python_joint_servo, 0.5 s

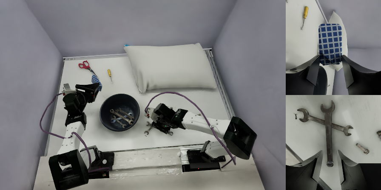R joints 52 83 46 -29 -5 -11, 163 -73 41, 17 36 -92, 90 -43 0, 35. L joints 14 63 28 20 23 -71, 359 294 194, 96 -17 -23, 18 -26 95, 51. Camera -111 41 969, 47 -1 -88, -3 -100 -1
right.servo_j([0.916, 1.443, 0.794, -0.513, -0.085, -0.186])
right.gripper.move(0.035)
left.servo_j([0.237, 1.093, 0.494, 0.352, 0.404, -1.237])
left.gripper.move(0.051)

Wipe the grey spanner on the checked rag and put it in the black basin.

right.servo_j([0.926, 1.502, 0.741, -0.403, -0.083, -0.185])
left.gripper.move(0.012)
